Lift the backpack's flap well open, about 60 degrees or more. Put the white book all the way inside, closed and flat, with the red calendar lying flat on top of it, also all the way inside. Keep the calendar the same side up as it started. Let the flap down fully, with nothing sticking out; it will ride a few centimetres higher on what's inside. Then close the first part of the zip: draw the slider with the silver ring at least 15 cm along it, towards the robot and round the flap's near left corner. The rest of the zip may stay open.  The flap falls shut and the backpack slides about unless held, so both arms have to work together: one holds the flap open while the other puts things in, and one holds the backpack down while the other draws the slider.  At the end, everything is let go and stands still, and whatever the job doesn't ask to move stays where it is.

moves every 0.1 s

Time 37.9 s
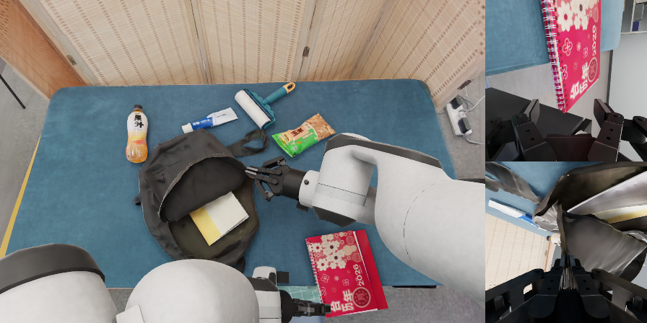C566 R502679320417537542460513409003e561557231 L546707234582557495557418497066e464562232

R505509499509502505497
R504507500508502504497
R504507500507502504497
R504507501507502504497
R504507500507502504497
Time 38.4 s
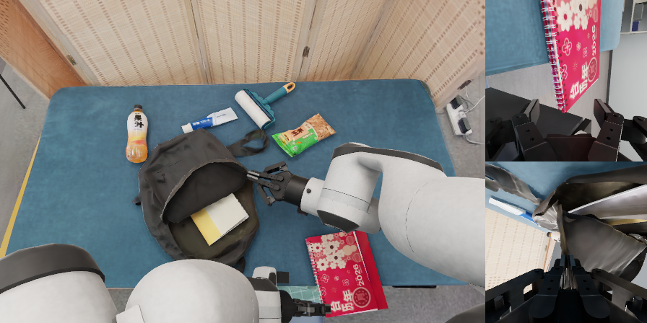C566 R503682319416532544460518410003e563559235 L546707234582556495556417497066e464562232

R503505501506502504497
R503503502505502503497
R502501503503502502497
R502500504503503502527
R502499504503503502527
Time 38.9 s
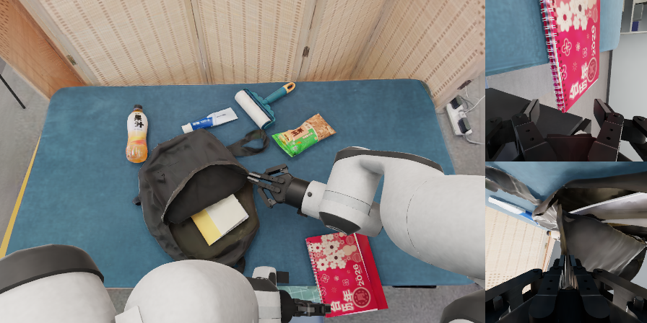C566 R503684318415529544460519410010e565561237 L546707235582556495556417497066e464562232

R502499504503503502524
R502500504502502501515
R503500503501502501507
R503500503
R502500502
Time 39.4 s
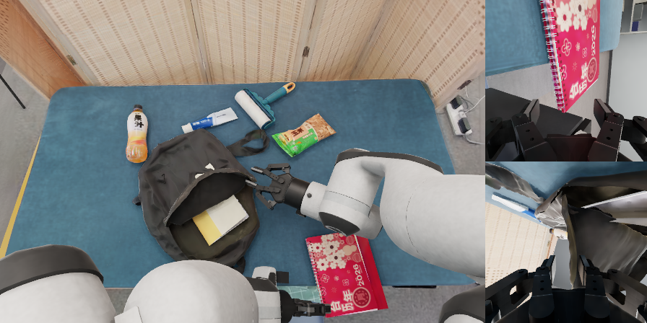C566 R503683319416527546458520412030e565561237 L546707235582556495556417497066e464562232

R502500502
R502500501
hold
hold
hold
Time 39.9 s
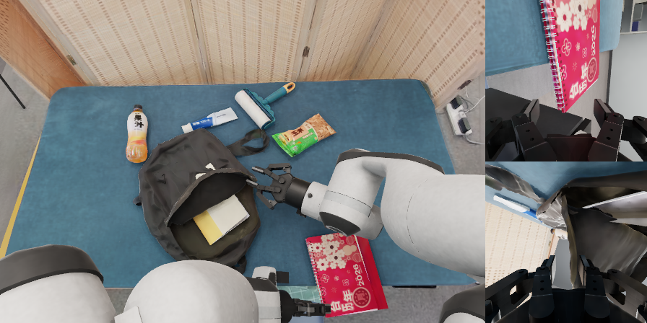C566 R504684319416527547457520412030e565561238 L546707235582556495556417497066e464562232

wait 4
R495501503505496501494 L511508500
R490503507510493502494 L522516500
R489505505506493501470 L528521499
R488508502500495499475 L531526498
R490507500498496498476 L526526498
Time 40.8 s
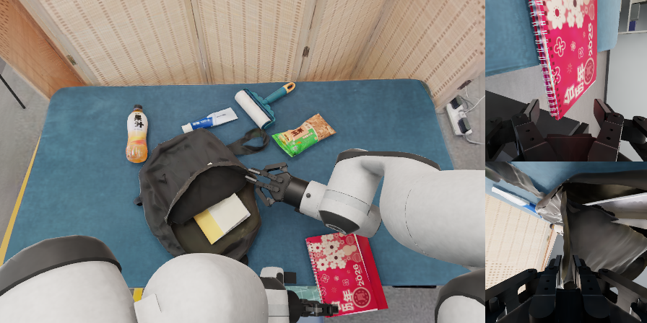C566 R502684320414523546460525412012e566563240 L552709234584555495555416497066e467565234

R492504500498496498485 L519525500
R489493505493496495490 L512520502500500502460
R486483510487497492490 L507516503500500502460
R482472515483497489491 L505513503501500502460
R480462518481497487491 L504511502501500502460
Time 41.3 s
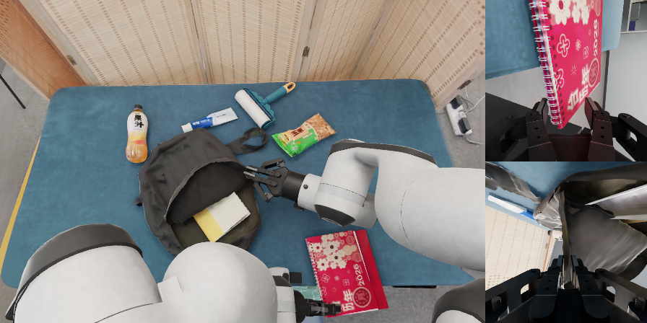C566 R500682323415532542461516409009e563561238 L555712234584554495554416497040e470568238

R479457520481497486491 L503511501501500502460
R479457520481498486491 L504510501501500502464
R480460521482498486491 L504508501501500502473
R480465521482499487491 L502508501500499502474
R485477514487499490491 L499504501499499500474
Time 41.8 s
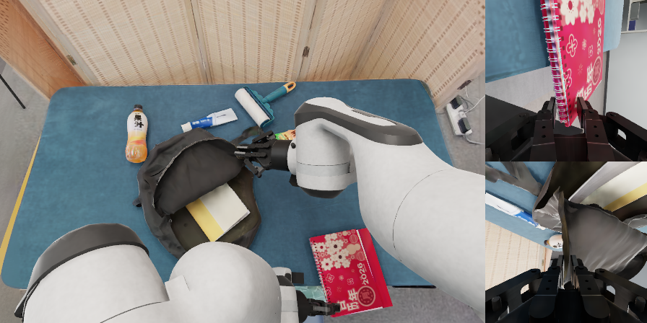C566 R495667332420551531464500407009e557556229 L556713234584554495554416496026e471569238

R490489507492500492491 L497501500499500499490
R494498501496500495491 L496491501499500496490
R496502498497499496491 L495482501499500493490
R496502497498499496491 L496472500498500488490
R496502497498499496491 L496463500498500484490
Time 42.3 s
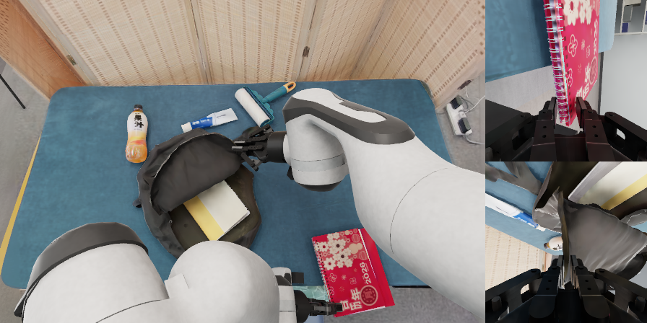C566 R494666333421555528464496407009e556556228 L558710235587549496549413497023e470569238

R496501498499499496491 L495459499498501482476
R496499499 L494457498498501482478
R497498500 L492453497498502485481
R498498501 L490450495498502488482
R499498500 L476456502497502490484
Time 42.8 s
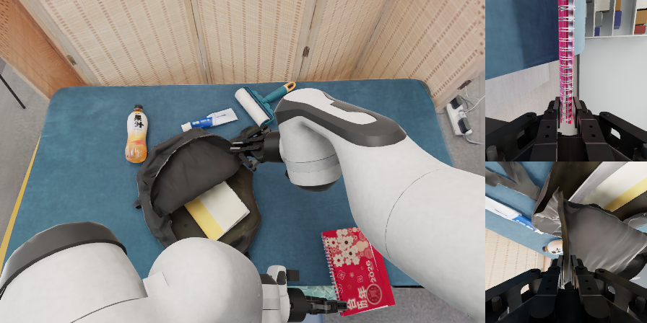C566 R492666333423558527464497407009e555556228 L559700236594533497533406497014e466567238

L463462508496503492485
L453468514496503492486
L460473511496502493486
L459475511496502493490
L460475509495502493490
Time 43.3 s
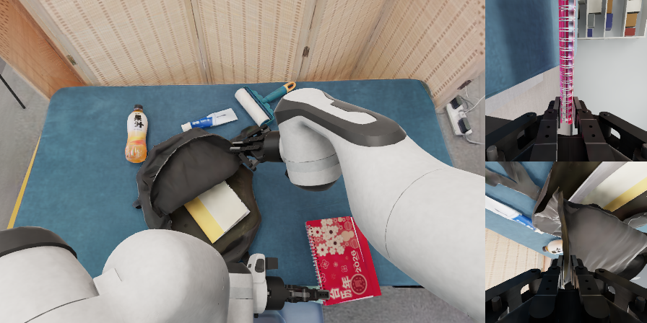C566 R492666333423558527464497407009e555556228 L546695243596529496529404499014e458563238

L456474511495503493490
L465476507495502493490
L462475508495502493490
L461475507495502493490
L456475508495502492490
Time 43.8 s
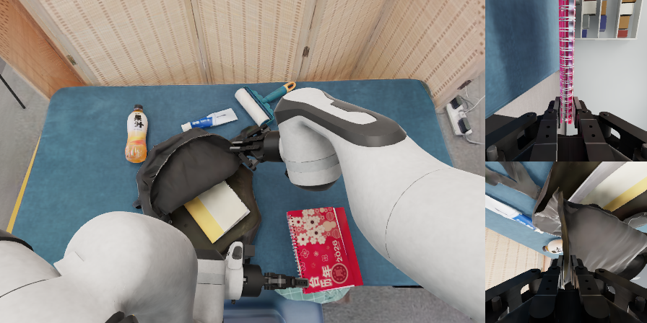C566 R492666333423558527464497407009e555556228 L533694250597524495524403501014e452562240

L465476505495501493490
L463477504494501493490
L461477503494501493490
L456476504494501492490
L465477501494501493490
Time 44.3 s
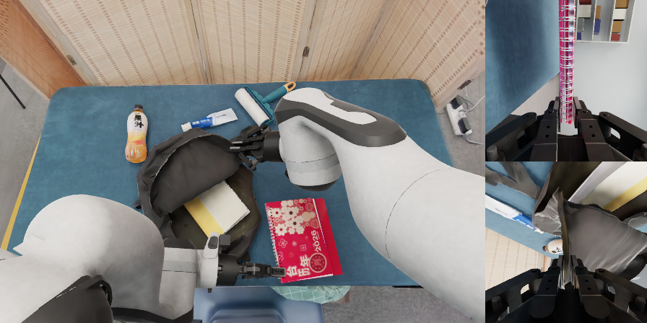C566 R492666333423558527464497407009e555556228 L519692256598520496520402504014e445562242

L463478501494500493490
L462478499494500492490
L457478500493500492490
L467479497494500493490
L465480497493499492490
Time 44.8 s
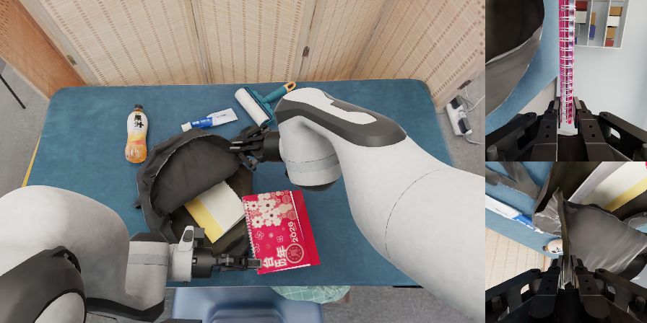C566 R492666333423558527464497407009e555556228 L505691261599517499517402507014e437562244

L467480495493499492490
L466481494493498492490
L472482494494498493490
L476482493494499493490
L481482491494500493490
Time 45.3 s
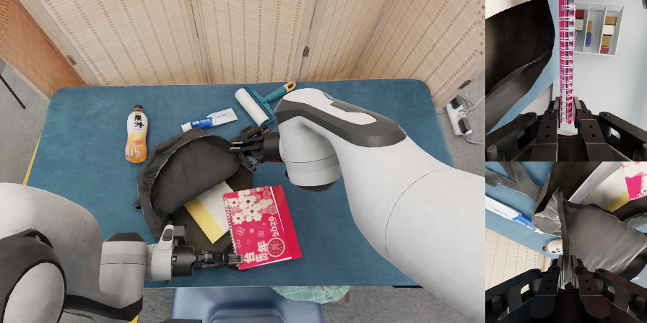C566 R492666332423558527465497407009e555556228 L493690263599514503514401510014e431563245

L484482490494500493490
L487482491495500493490
L489482491495501493490
L491482490495501493490
L491482491495501493490
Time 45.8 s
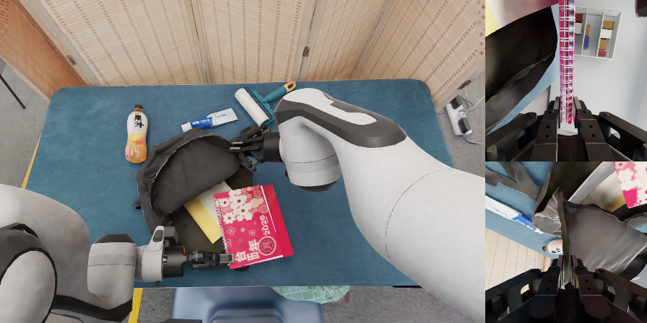C566 R492666332423558527465497407009e555555228 L488690264599513505512401512014e428563245

L491483492495501493490
L492483492496501494490
L495483492496501494490
L498483491496502494490
L500482490496502494490
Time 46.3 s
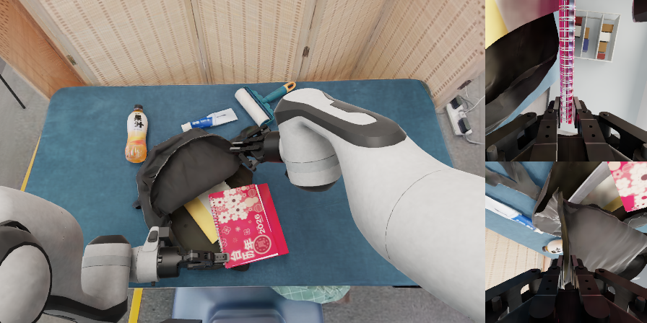C566 R492666332423558527464497407009e555555228 L485690264599513507512401512014e427563245

L501482490496503494490
L501482490496503494490
L501482490496503494490
L500485492497502495490
L500489495498501497490
L501493497
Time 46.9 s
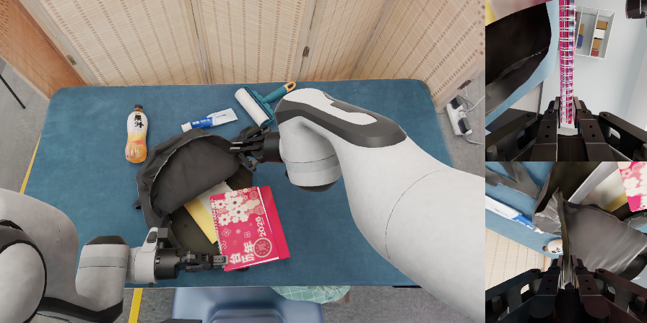C566 R492666332423558527464497407009e555555228 L485687262600507504507401516014e426563245

L502495498
L503497498
L502498498
hold
hold
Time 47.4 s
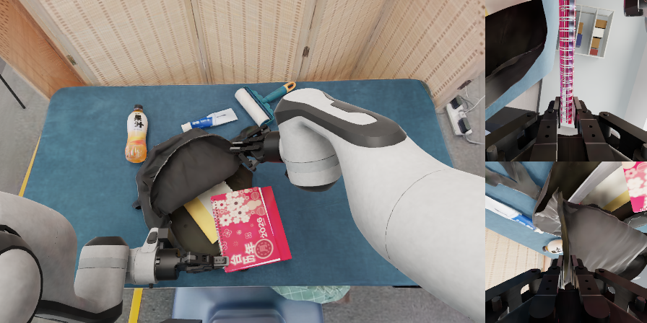C566 R492666332423558527464497407009e555555228 L486685262600507504506401516014e426562244

hold
L499502501
L500502501
L500502501
L500502501
L500502501
L500502501
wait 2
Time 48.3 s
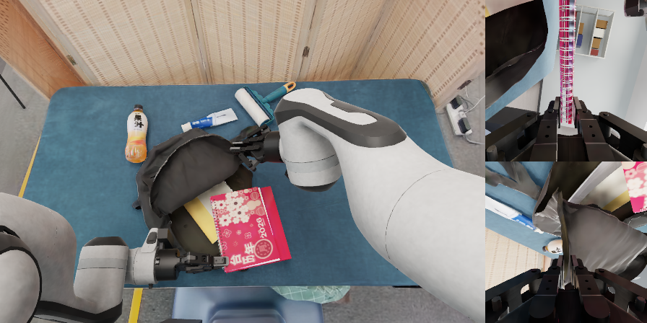C566 R492666332423558527464497407009e555555228 L486685262600507504507401516014e425562244

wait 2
L487501506499496499490
L473501511498493499490
L461503515496490499490
L454504517495488498490
L454506519495489497490
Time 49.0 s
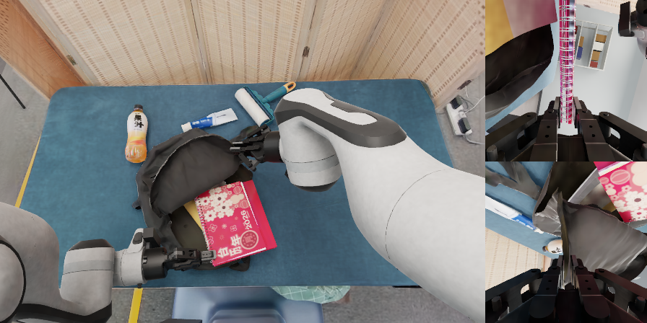C566 R492666332423558527464497407009e555555228 L476687266599509514506402520014e421563243

L457509521495489496490
L464513526496491495490
L469516531497492495490
L472517536499493494490
L475518540499492494490
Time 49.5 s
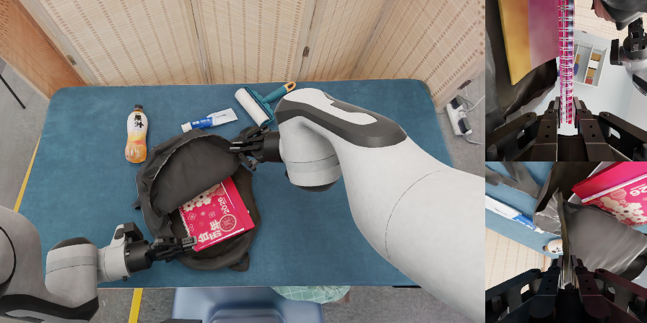C566 R492666332423557527464497407009e555555228 L464690276596508525502403524014e415566246

L483519529501495501490
L490519519503497507490
L496518510504499513490
L500517504506501517490
L503515502506502520490
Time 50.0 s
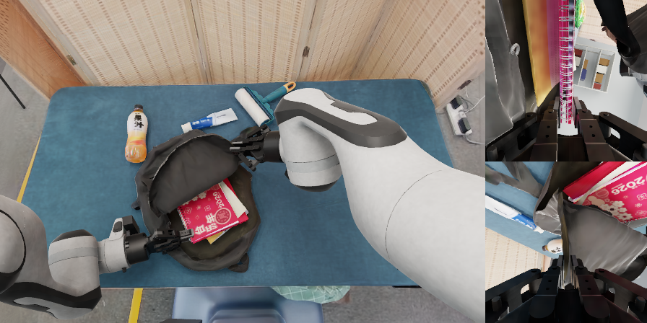C566 R492665332423557527464497407009e555555228 L461697281595517526511403523014e415568248

L503514501505501522490
L503513501504501524490
L503513500504501525490
L502512500503501525490
L502512500502501524483
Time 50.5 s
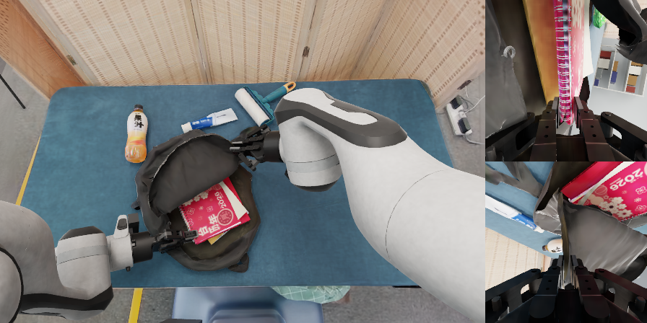C566 R492665332423557527464497407009e555555228 L462701281588540525535409520018e423560240

L501511500501501523482
L501511500500501522482
L501511500498501523490
L502512501496500525490
L501510501496500519524
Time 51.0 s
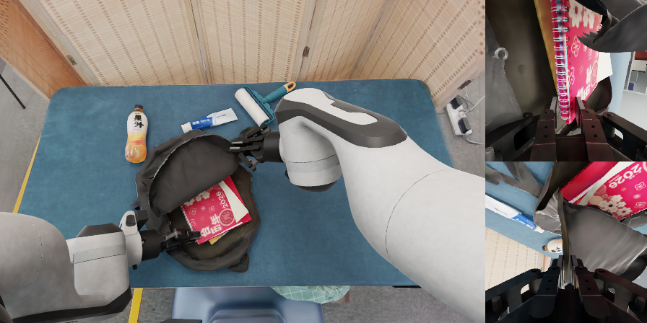C566 R492665332423557527464497407009e555555228 L463704281576561524557421520021e430555231

L501508500497500513523
L499508498498500507522
L499507497499500503515
L500505497499499502506
L500505497
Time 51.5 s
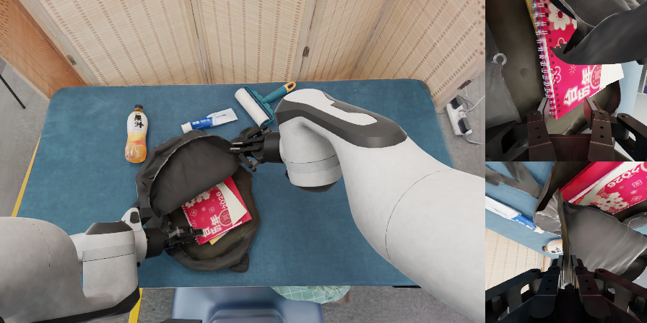C566 R492666332423557527465497407009e555555228 L462705281571567523563426522043e432553228

L501505497
L502504497
L501503498
L499502499
L498502500
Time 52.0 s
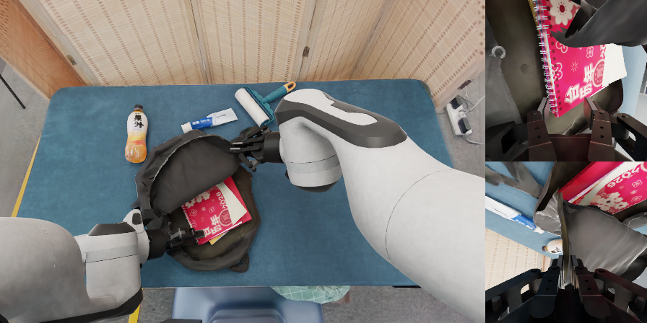C566 R492666332423557527465497407009e555555228 L463705280570568522564426523043e433553228

L498501501
L496498500500501500508
L494495499500501500508
L487487497500501500508
L481480494
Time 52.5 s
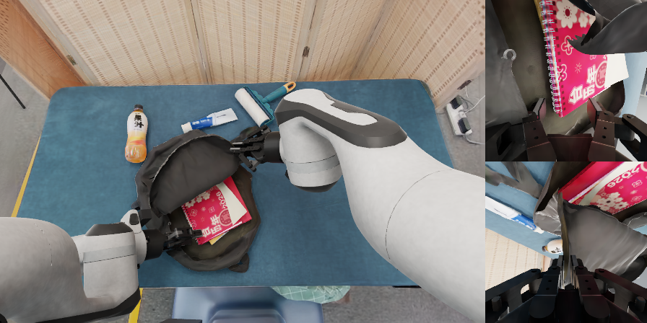C566 R492666332423557527465497407009e555555228 L461705280570568522564427523052e432553227

L474470491
L468461489
L476466490
L487473492
L498482492501500497500
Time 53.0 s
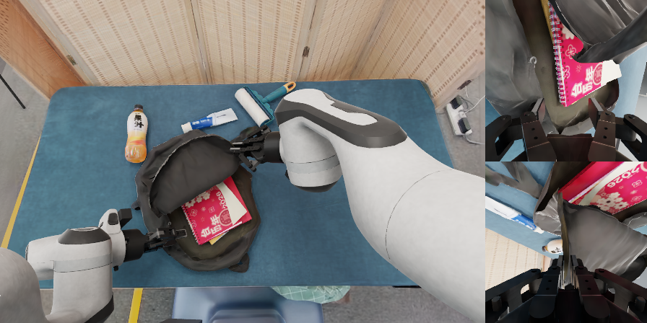C566 R492666332423557527465497407009e555555228 L452698279568569523565428523053e429550217

L503488492500501497500
L502492494499502497500
L501492495
L500493497
L499494499
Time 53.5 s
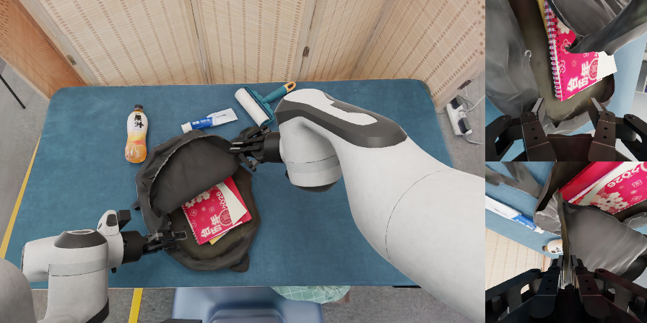C566 R492666332423557527465497407009e555555228 L452696278570568522564426522053e429549214

L500497499
hold
hold
hold
hold
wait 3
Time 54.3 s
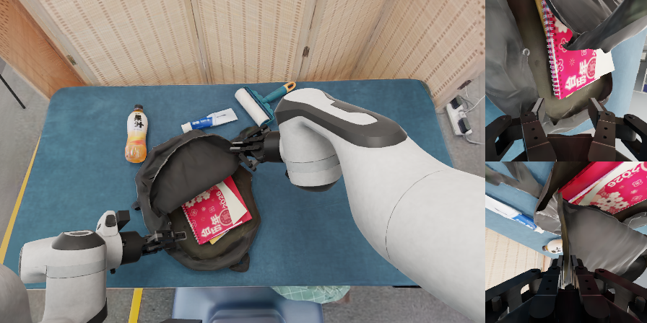C566 R492666332423558527465497407009e555555228 L452695277571567522564426522053e429549213

hold
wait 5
R505508493505500504491 L488503503507505500475
R509516486510500507491 L476505505513510500475
R514524480515500510491 L469506508519514500477
R516529475516499512491 L466506509522515499487
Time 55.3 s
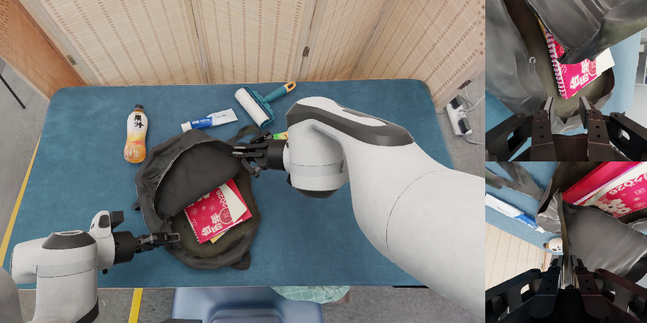C566 R494670330421551532465504407009e557556230 L447695278572565523565425508030e427550215

R516529475517499513491 L470505510524516500500
R515528476518499514491 L475505509525516500500
R511518482514500510521 L480504509525516501500
R507509488509501507521 L483504508526515502500
R505501493508496506527 L485504508526514502500
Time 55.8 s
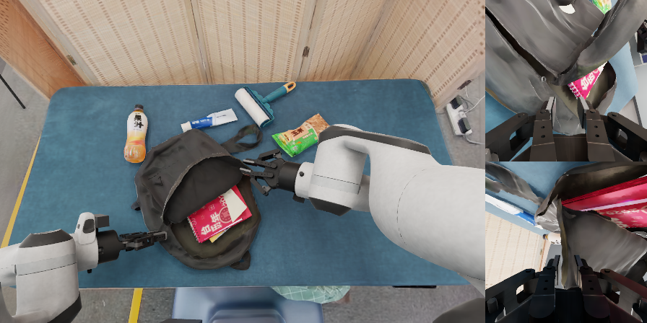C566 R499680325415537537466514407022e562560236 L439696280576559528565428475028e423552221

R504495495509492507518 L487504507527514502500
R505492497511488508509 L488505507527513503500
R508492500512487509500 L489506508528513503500
R507494500512485509510 L490507508528512503500
R507495499512484508510 L490509509528511503500
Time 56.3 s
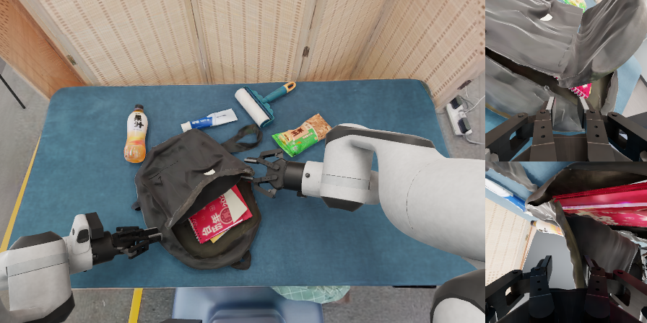C566 R499680322408528526481524405042e565563240 L436696281579552532560443443028e419554227

R506496498511483508507 L490510510528510503500
R504496497511483508500 L491512511529510503500
R503496496511483507500 L491513511529509504500
R503495496511483507500 L491514511529509504500
R503495495512482506508 L492514510529509504500
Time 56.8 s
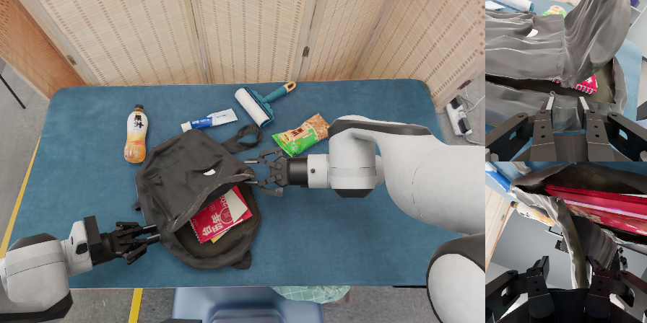C566 R500680320403523507502536407047e569569247 L435699282583544535551467421028e415559234

R503495494512482505508 L492514510529509504500
R503496493512482505506 L492515511529509504500
R502496492512481504500 L493516511529509504500
R502496491512481504500 L494513510521505503500
R502496491512481504500 L496511509514502502500
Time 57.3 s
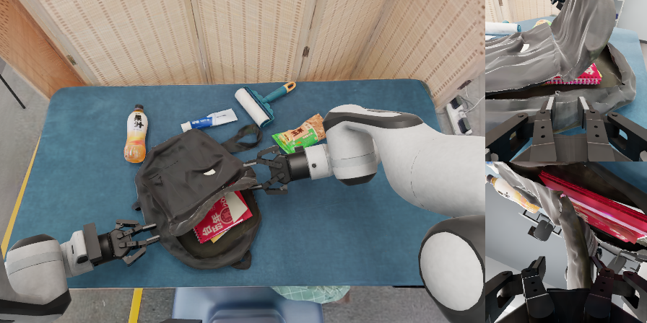C566 R501681317404523487523550416054e571574251 L433702283586536537542493409028e410564241

R501497491512481503510 L497507508508500502500
R501497491512482502510 L498504508506499502500
R500498490512482501507 L497503508505499501500
R500498489513482500500 L497502508505499501500
R500497488513482500500 L498503506504499501500
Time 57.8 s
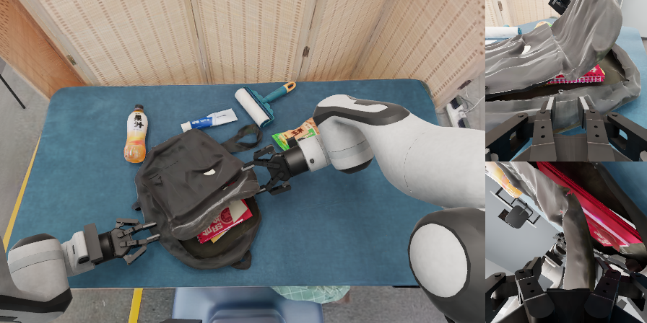C566 R501683315409529470542562433064e570576254 L433703285585536538541498409028e410565243

R501497488513482500500 L499503503
R501498487515482500508 L500502501
R502500486516483500508
R503502485518483500505
R503503485519484500500
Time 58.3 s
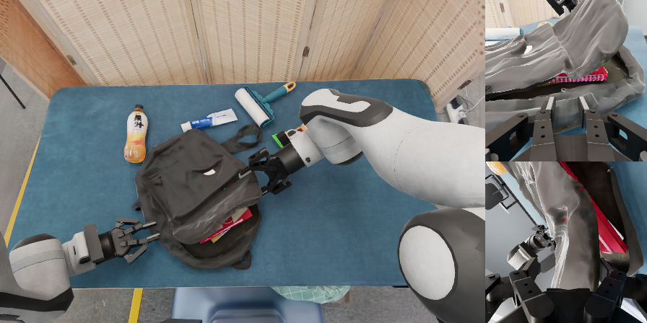C566 R500686311418539458555572458072e568576254 L433704285585535539542500409028e409566244

R503503486520486500507
R502502486520488500508
R502500485520490500507
R502500482519491500500
R505502479521492501505
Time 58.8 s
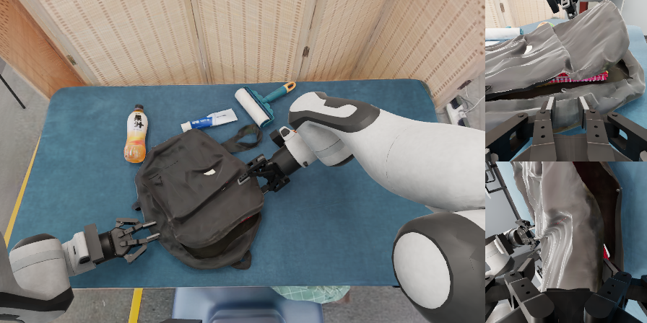C566 R500691311424549459559580486081e565575253 L433704285585535539542500409028e409566244

R508506477523493502505
R513505480517495502500
R516503483510498502500
R522496491504500502500
R528492498
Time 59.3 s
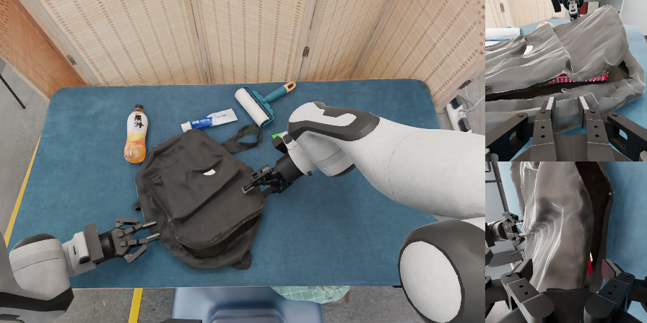C566 R504695309425555463558581504085e566573251 L433704285585535539542500409028e409566244

R535484503
R539477506
R537475490500500501490
R535477474501501500490
R529480461501501500493
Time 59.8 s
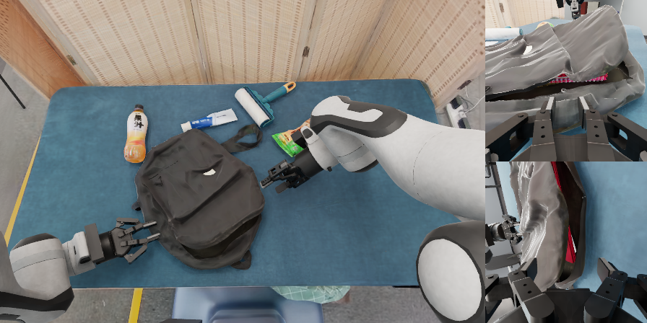C566 R517693311425557467559580505074e569571249 L433704285585535539542500409028e409566244

R524483447501501499460
R520486439502502498460
R516487441503503498460
R506490440504505498460
R496492441505506498460
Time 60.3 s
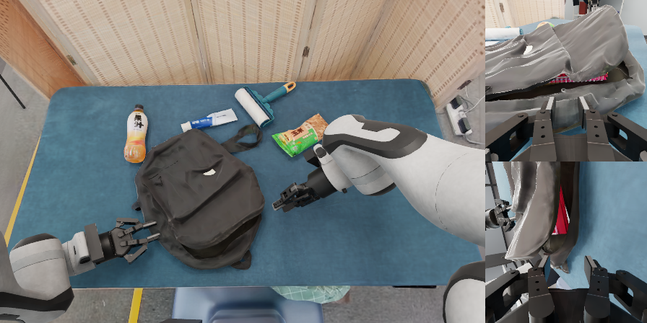C566 R523692296426560469561579507039e568563239 L433704285585535539542500409028e409566244

R491494445505507498460
R480496448505507497466
R472497452505507497475
R469498457505506497484
R464498461505506497493
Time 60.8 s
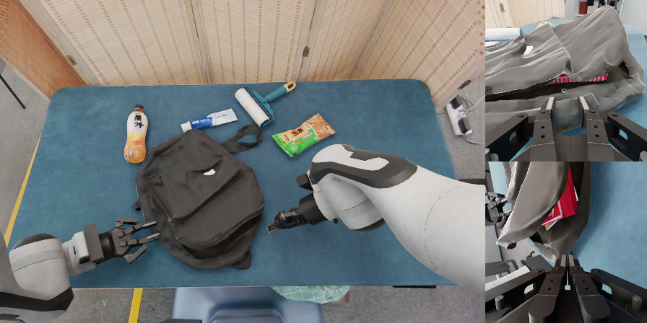C566 R515694283426564477564577507001e563557230 L433704285585535539542500409028e409566244

R463499466506506498500
R465498470506506498500
R477497476504504499500
R482497481504504499499
R485497486504505499499
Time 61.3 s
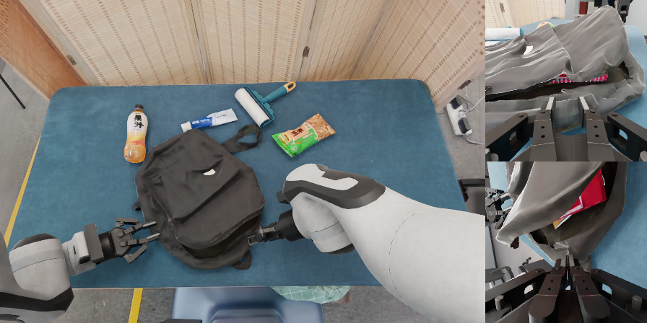C566 R502696276427566483566575509001e557554225 L433703285585535539542500409028e409566244

R486497488503505500499
R486497487503504500499
R488497487502504500499
R489497488502504500499
R491497488502503500499
